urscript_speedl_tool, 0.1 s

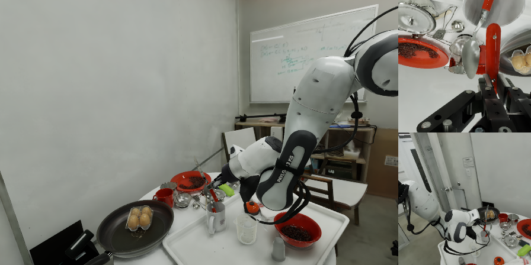R 22 410 717, -59 65 49, -61 4 -79, 13. Camera 606, -2 24 97, 100 6 0

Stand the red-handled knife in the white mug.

speedl(in_tool([0.000, 0.000, 0.000, 0.00, 0.00, 0.00]), a=5)
rq_move(254)
